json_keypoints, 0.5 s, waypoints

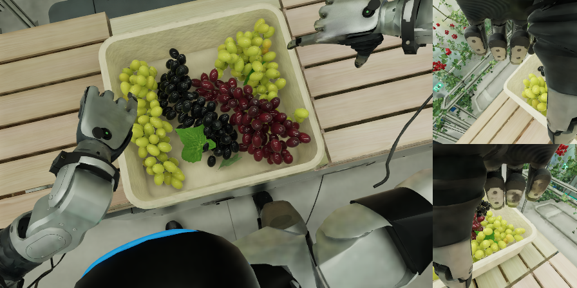R 260 -284 506, 1 -12 -99, -63 -77 9, 90, tips -18 -55 135, -19 -168 127, 3 -89 86, 15 -87 85, 32 -94 83. L 276 81 498, 26 30 -92, 74 -68 -1, 90, tips -9 52 135, -12 163 127, 9 87 86, 22 90 85, 38 96 78. Camera 89 -20 1022, 19 -8 -98, -38 -93 0
{"right": {"points": [259.4, -270.1, 625.5, 294.7, -241.8, 501.5, 225.9, -327.0, 511.2], "thumb": [-17.9, -54.9, 135.3], "index": [-19.3, -168.4, 126.7], "middle": [2.9, -88.8, 86.2], "ring": [15.4, -87.3, 85.2], "little": [32.4, -93.7, 83.0]}, "left": {"points": [245.1, 45.1, 608.8, 316.4, 43.6, 497.7, 235.6, 117.8, 499.1], "thumb": [-8.7, 52.0, 135.5], "index": [-12.1, 163.1, 127.3], "middle": [8.6, 87.5, 86.1], "ring": [22.2, 90.4, 84.8], "little": [37.5, 95.8, 78.1]}}

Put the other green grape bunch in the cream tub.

{"done": true}
